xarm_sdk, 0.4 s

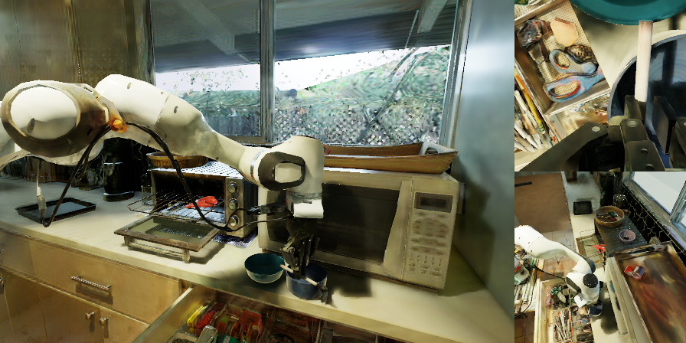R 603 -398 60, -6 1 -100, 95 -31 -6, 16. Camera 37 -594 433, 86 48 -18, 49 -87 0
arm.set_servo_cartesian([602.9, -397.7, 59.6, -176.6, 0.3, 71.9])
arm.set_gripper_position(150)

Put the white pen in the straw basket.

arm.set_servo_cartesian([601.0, -396.7, 63.3, -176.8, 0.1, 71.9])
arm.set_gripper_position(0)
